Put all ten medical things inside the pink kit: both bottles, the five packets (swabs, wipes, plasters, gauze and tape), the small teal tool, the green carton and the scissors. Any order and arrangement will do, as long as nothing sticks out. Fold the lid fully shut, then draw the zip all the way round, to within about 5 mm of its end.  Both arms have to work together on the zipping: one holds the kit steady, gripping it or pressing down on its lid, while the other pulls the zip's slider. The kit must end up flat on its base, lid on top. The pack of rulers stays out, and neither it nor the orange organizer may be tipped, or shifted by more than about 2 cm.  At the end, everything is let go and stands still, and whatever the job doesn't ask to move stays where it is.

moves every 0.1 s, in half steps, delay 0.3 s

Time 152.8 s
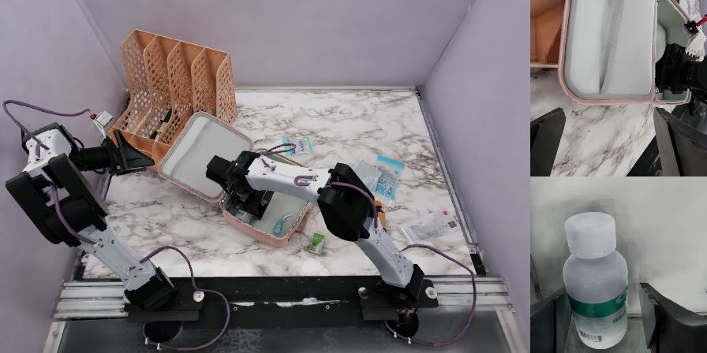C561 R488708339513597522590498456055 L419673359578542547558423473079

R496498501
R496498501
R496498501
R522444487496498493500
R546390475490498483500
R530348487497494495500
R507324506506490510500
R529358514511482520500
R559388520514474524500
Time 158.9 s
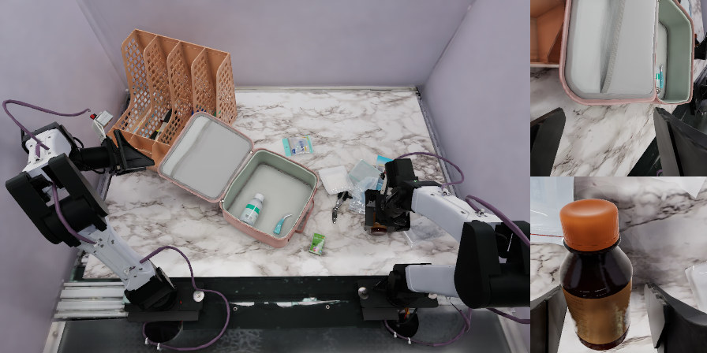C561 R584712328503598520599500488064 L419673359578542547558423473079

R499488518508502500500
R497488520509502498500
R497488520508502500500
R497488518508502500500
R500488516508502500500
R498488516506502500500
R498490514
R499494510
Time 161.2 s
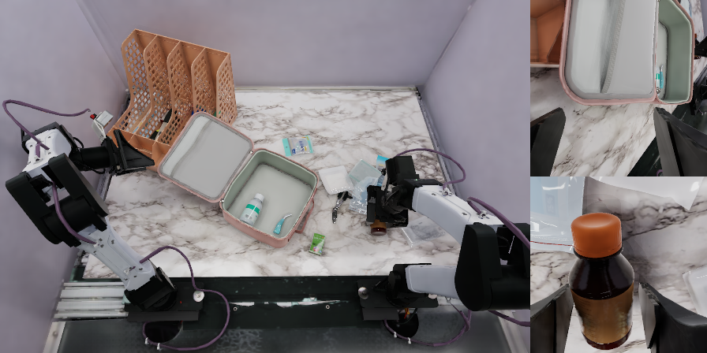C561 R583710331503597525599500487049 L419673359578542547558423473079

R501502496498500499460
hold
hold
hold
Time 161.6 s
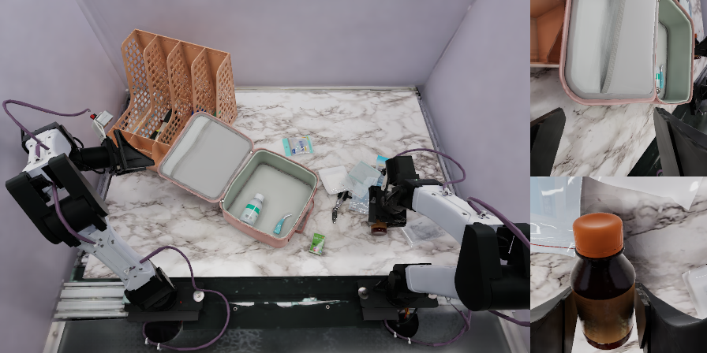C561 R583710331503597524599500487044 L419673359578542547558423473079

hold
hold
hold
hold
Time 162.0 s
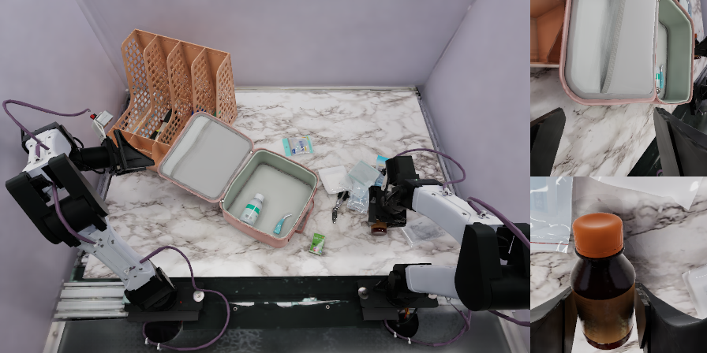C561 R583710331504597524599500487044 L419673359578542547558423473079

hold
R500472469488504499490
R503442441473506499490
R489404454480520497490
R474376481495530497490
R429382510509538496490
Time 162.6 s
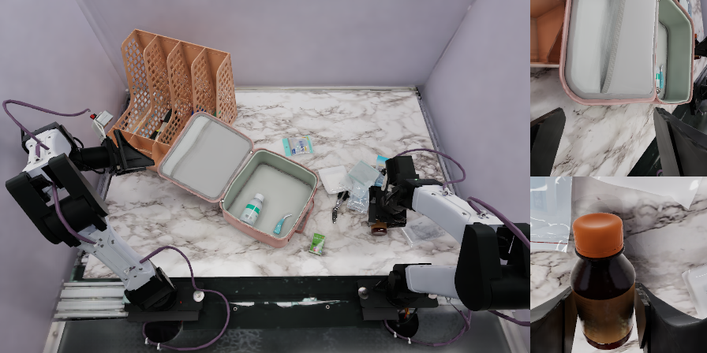C561 R584709329504598521599499487044 L419673359578542547558423473079

R396400516513544497490
R369422511509540498490
R361432509506540500490
R356446512508538500490
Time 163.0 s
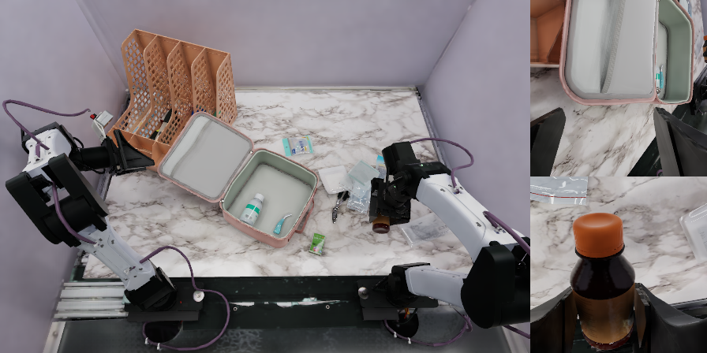C561 R577693328507598518598497479044 L419673359578542547558423473079

R354454513510538501490
R350470510508536500490
R351480508506534500490
R354488505504534499490
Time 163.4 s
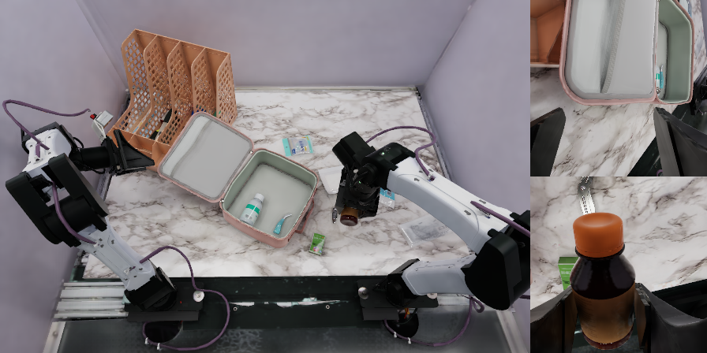C561 R553684329509597520596497471045 L419673359578542547558423473079

R359490500503532497490
R349488508506528502490
R339486513509524506490
R362512521511514513490
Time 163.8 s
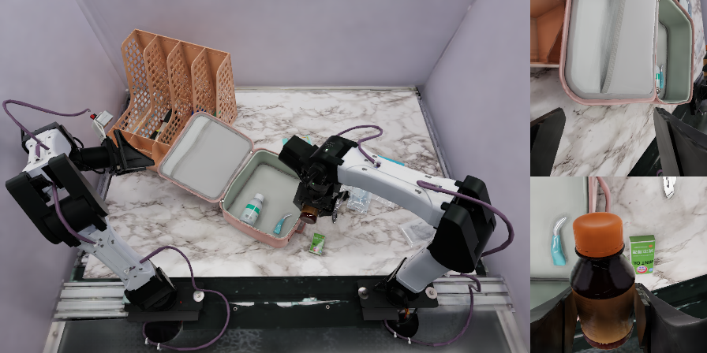C561 R528683329512597520593496463045 L419673359578542547558423473079

R392538525514508516490
R445568521511504513490
R465584524511502513490
R487600517509502506490
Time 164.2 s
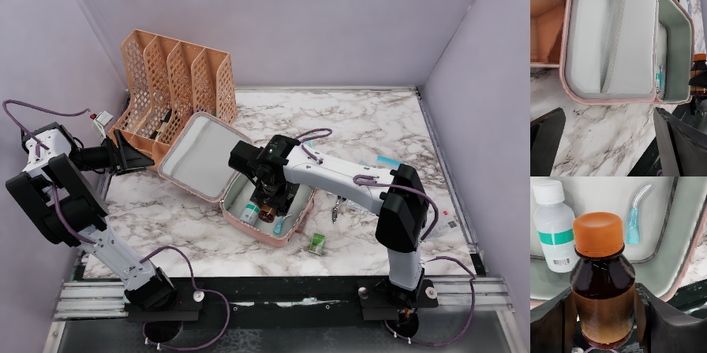C561 R503685330510597522591500458045 L419673359578542547558423473079

R495606511505502503490
R502584507504502499490
R507560504502502499490
R505528505502502499490
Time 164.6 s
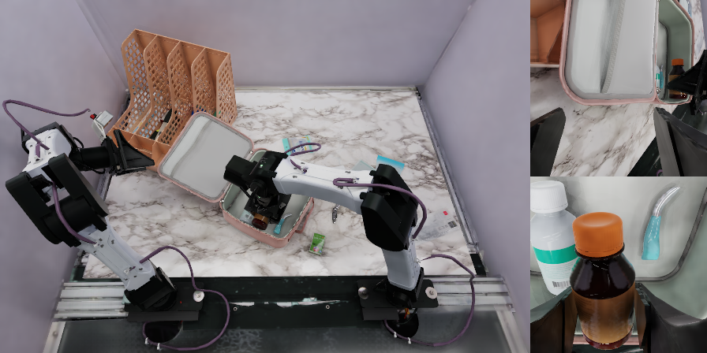C561 R500698330510597522590500457045 L419673359578542547558423473079

R506510508
R504502507504502499514
R505502505504502499512
R505500505504502499511
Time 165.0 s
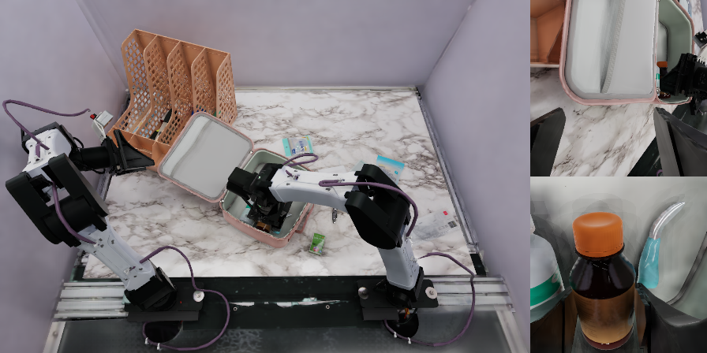C561 R501708329512597521590498457045 L419673359578542547558423473079

R504502507
R504502507
R504500507
R505502505
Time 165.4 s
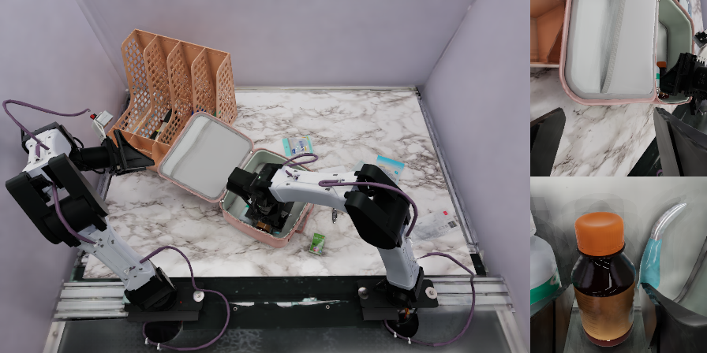C561 R501708330512597521590498457056 L419673359578542547558423473079

R503500503
hold
R501496502
hold
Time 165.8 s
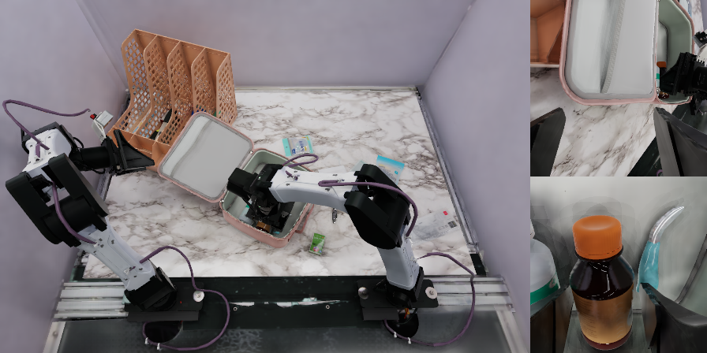C561 R502709330513597522590498457056 L419673359578542547558423473079

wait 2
R502496501
hold
R499496502
R499496502
R499496502
R499496502
R498496501
R526442486492498490500
R553386471485498477500
R543344487490496485500
R521322508498494499500
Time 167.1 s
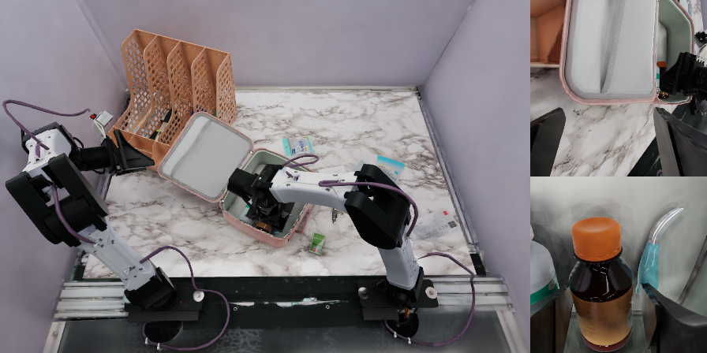C561 R502709330513597522590498457056 L419673359577542547558423473079

R543366540504496509506
R576420564504496509506
R623470576500500500512
R644496581497500497508
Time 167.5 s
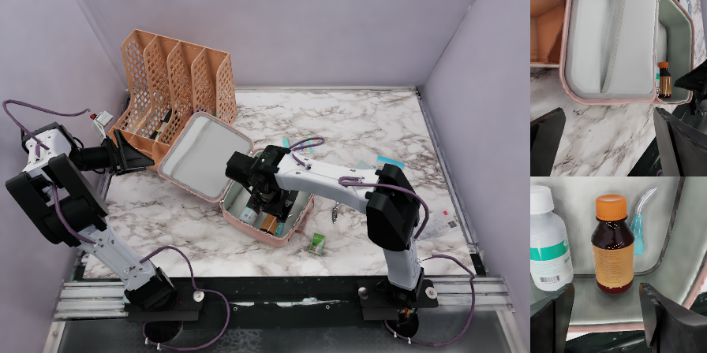C561 R503692330515597521590496456056 L419673359577542547558423473079

R645506578497500497512
R641504577498498499507
R637500576499498502512
R633500576499496504507
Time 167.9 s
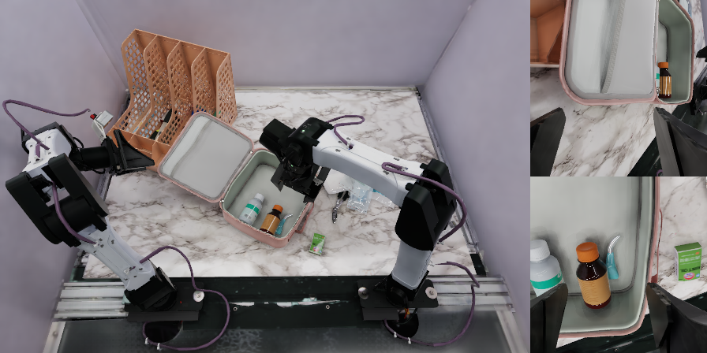C561 R523682343514596522586499450069 L419673359577542547558423473079

R632502580498498506511
R629506584500498506507
R626520587502498507507
R623532590502498507500
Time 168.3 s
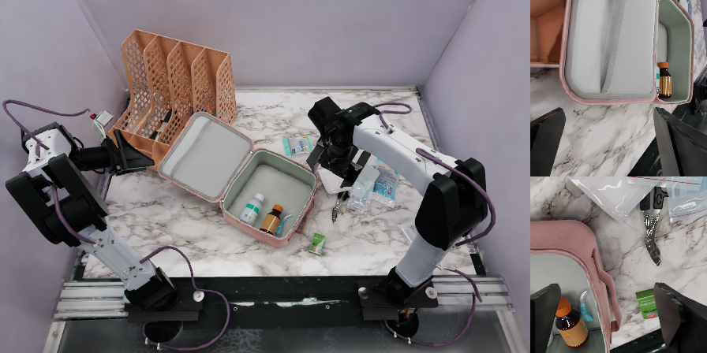C561 R549682356518596521582497442081 L419673359577542547558423473079

R620550596502502507500
R620566602502504507500
R586574589506504508500
R553576574509502506500
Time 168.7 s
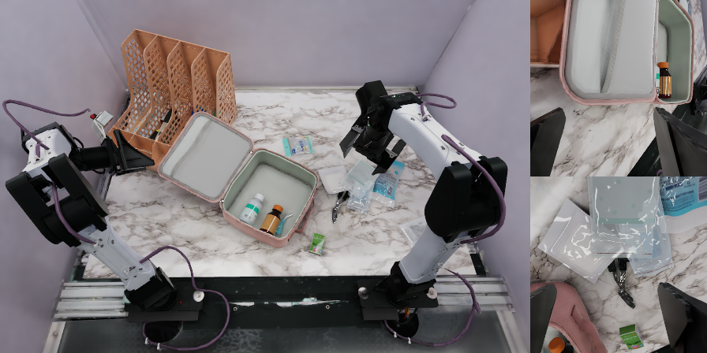C561 R570682366519596521577499436088 L419673359577542547558423473079

R512566540504496507500
R489566510496492507500
R484554498492492508500
R482540499492490506500
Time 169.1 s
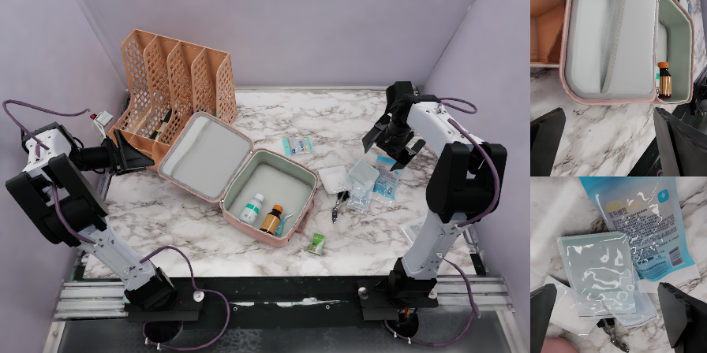C561 R590692376522596518570498428088 L419673359577542547558423473079

R481526508496492507500
R483522510498492508500
R483522508498492508500
R481522508496492507500
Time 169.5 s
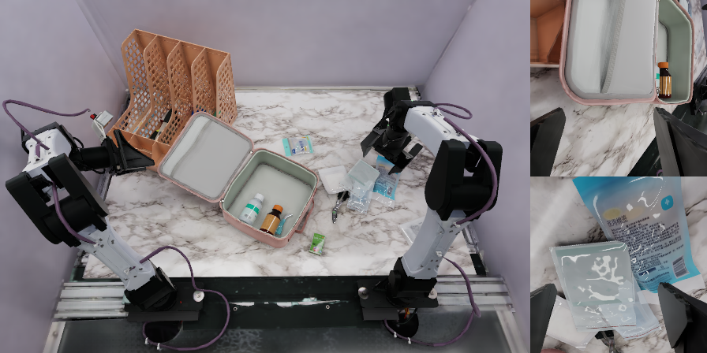C561 R590697376522596517570497428088 L419673359577542547558423473079

R484520506497492505500
R489514503497494503500
R493504504
R497494505
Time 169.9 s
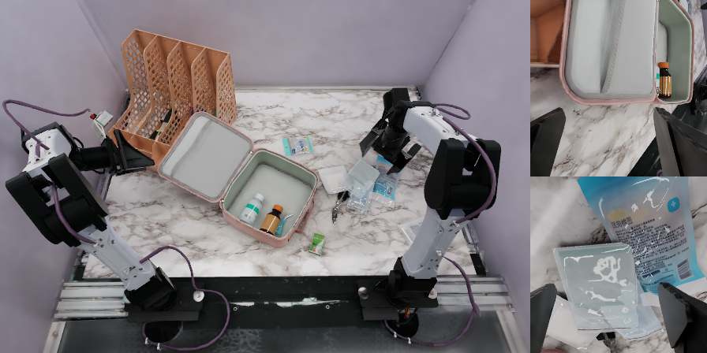C561 R589699376520597517571498429088 L419673359577542547558423473079

R497494505
R499494504
R499494502
R501494502
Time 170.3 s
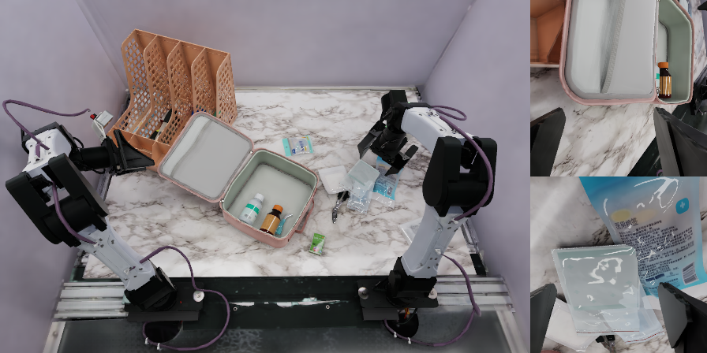C561 R589701376518597516572498431088 L419673359577542547558423473079

R501494502
R501494502
R501494502
R501494502
R501494502
R501496502
R501496502
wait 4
R494522509502496501500
R485546519504488499500
R484560514502490501500
R489572503498492499500
R496576482490496499500
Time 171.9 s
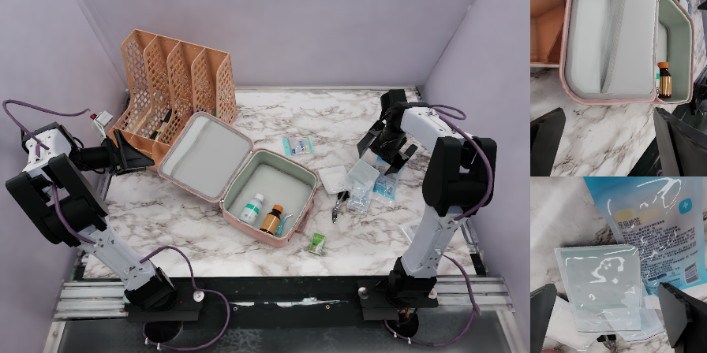C561 R588701377518597517573499431088 L419673359577542547558423473079

R500570475487498501500
R502556478490498499500
R502546478490498499500
R507532483492500500500
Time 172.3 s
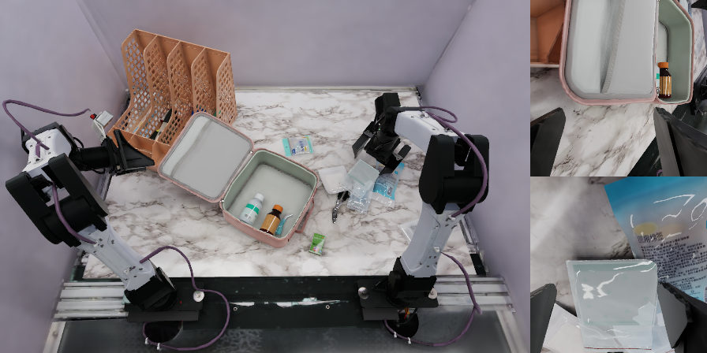C561 R586706380518596520574500433088 L419673359577542547558423473079

R509520488496500501500
R509520488
R507520489
R507520487
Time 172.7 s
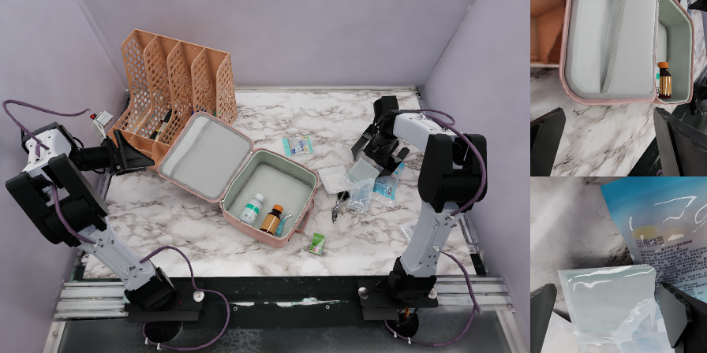C561 R586708379518597520574500433088 L419673359577542547558423473079

R507520487
R507520487
R506520487
R506520487
R506518487
R505516489
R503514490
R501512490
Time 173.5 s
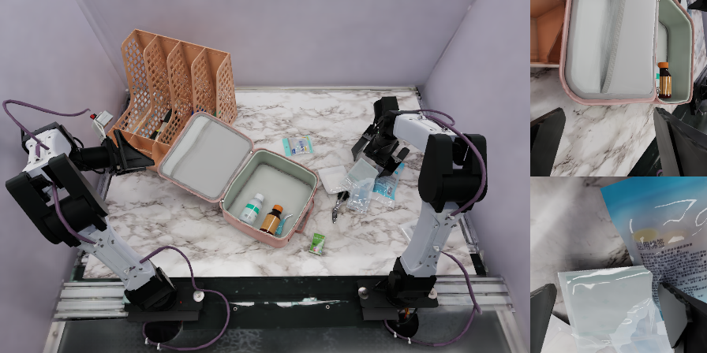C561 R586709379518596520575500434088 L419673359577542547558423473079

R501512490
R500510492
R497504497
hold
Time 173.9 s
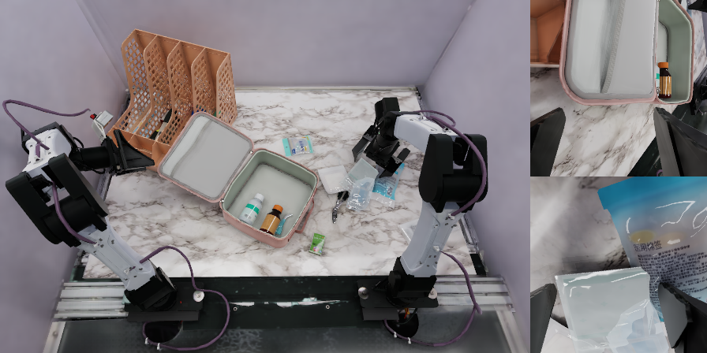C561 R587710379517597519575500434088 L419673359577542547558423473079

hold
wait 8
R499498502500500500460
R499498502500500500460
R499498504502500501460
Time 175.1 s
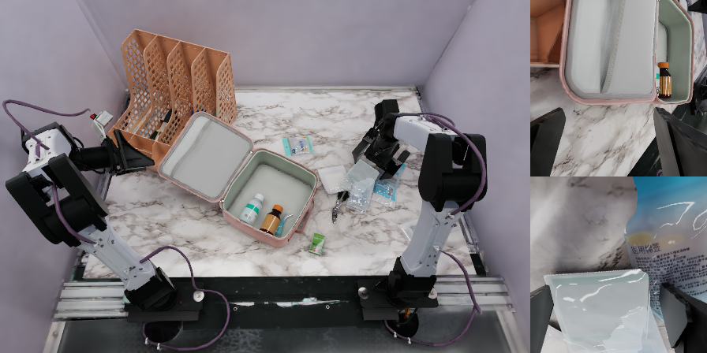C561 R587711378517597518575499434088 L419673359577542547558423473079

R500496506502500501460
R500496506502500501460
R500496506
R498496506
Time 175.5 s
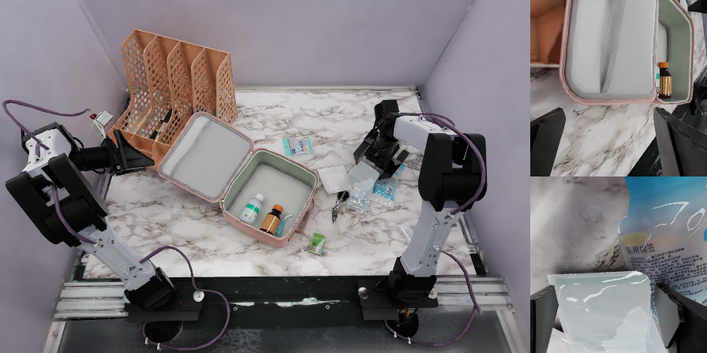C561 R587711377517597517575498434079 L419673359577542547558423473079

R498496506
R498498506
R500496506
R500498506
R501498504
R499498504
R499498504
R499498504
R501498504
hold
R501498504
R501498504
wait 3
R500466477490500499490
R501434451478500498490
R501388449478500498490
R503352449480498499490
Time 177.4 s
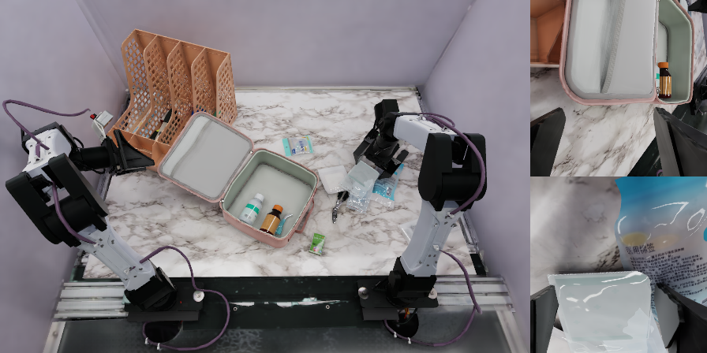C561 R587711378517597517575498434079 L419673359577542547558423473079

R486342465492482498490
R470342480503466497490
R422386475505434495490
R380428470504408493490
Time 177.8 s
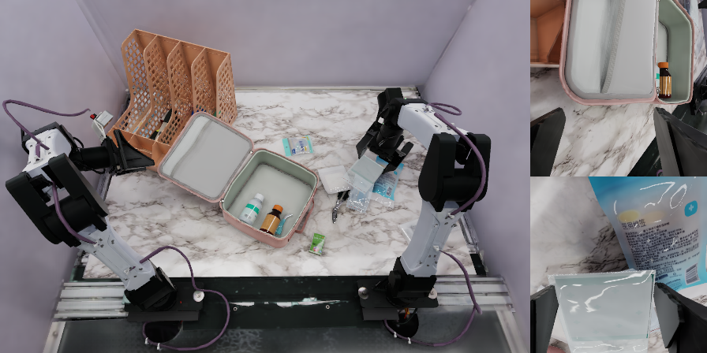C561 R587698378516598513575496434079 L419673359577542547558423473079

R349466454500390492490
R338480447496384491490
R345484445499384489490
R351484444499384489490
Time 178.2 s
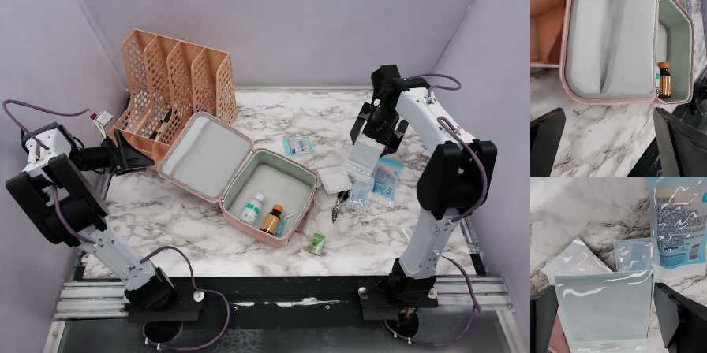C561 R574683379512596523591499458079 L419673359577542547558423473079

R355484447499384489490
R353486453498384491490
R355494453495384488490
R360506444490382485490
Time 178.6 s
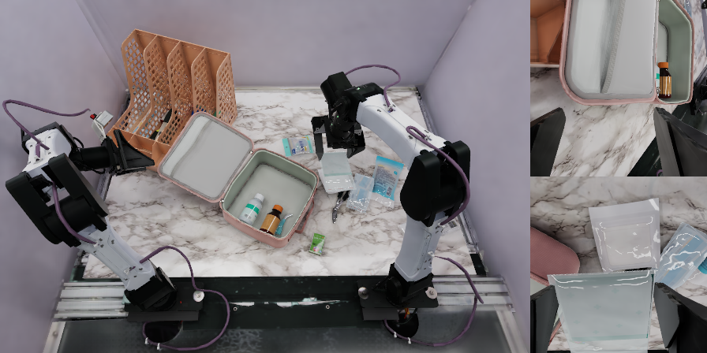C561 R547682372500597526599496514079 L419673359577542547558423473079

R356510452493388486490
R347504462501394490490
R376524486509426498490
R408548503511456505490
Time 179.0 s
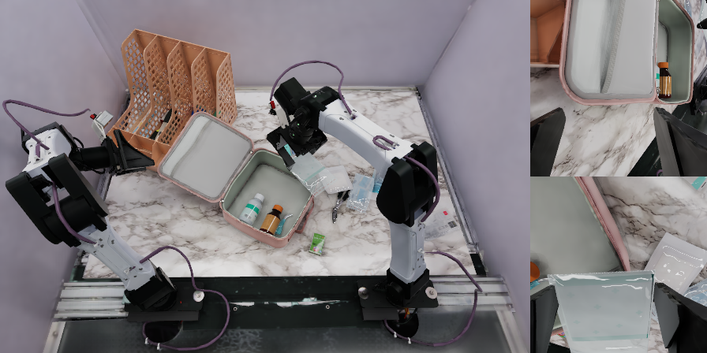C561 R520680367487596525576493565079 L419673359577542547558423473079

R461582506507482504490
R487604517505496503490
R506622508501500498490
R514620502499500496490
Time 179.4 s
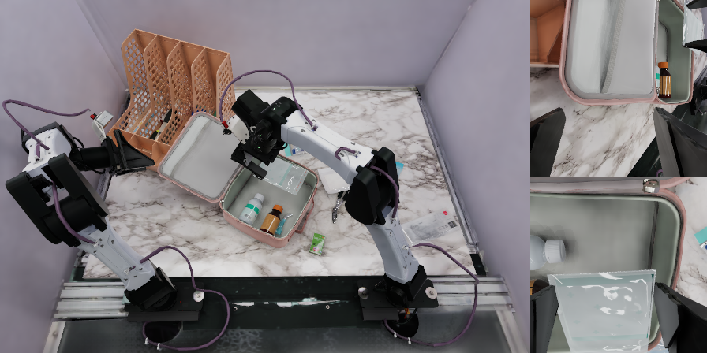C561 R498684364476595522547491588079 L419673359577542547558423473079

R519596497498500493490
R525578492494500490490
R525548492494500490490
R525528490496500491490
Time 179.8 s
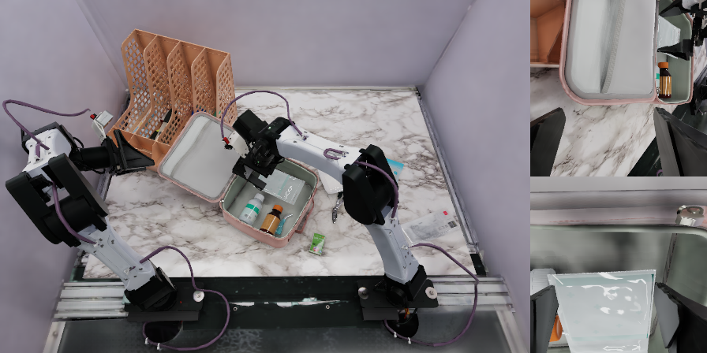C561 R498699363477595521546491588079 L419673359577542547558423473079

R525516492496500493514
R525516492496500493511
R525512492496500493510
R525512492496500493500
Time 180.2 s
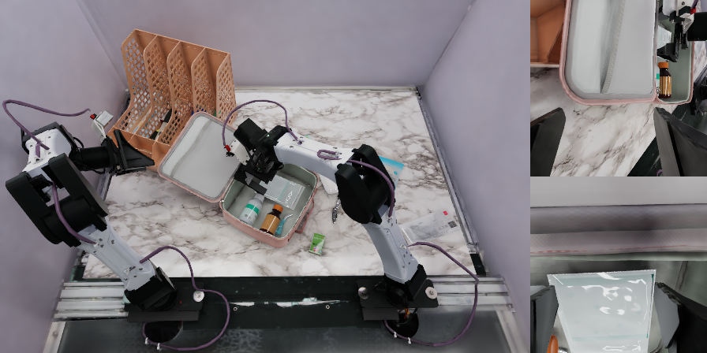C561 R498707362479596520546492588079 L419673359577542547558423473079

R525512492498500493500
R525512492496500493500
R522508494498500493500
R513498497
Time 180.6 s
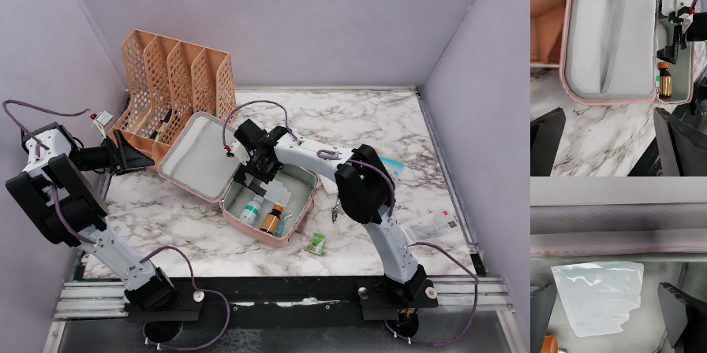C561 R499707362479596520546492588088 L419673359577542547558423473079

R507496496
R505494495
R505494497
R503494497
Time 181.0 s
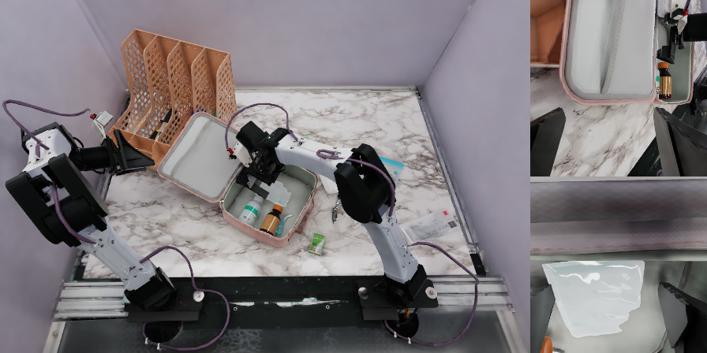C561 R501710362481597518546492588088 L419673359577542547558423473079

R503492497
R501492498
R501492498
R498492499
R498492499
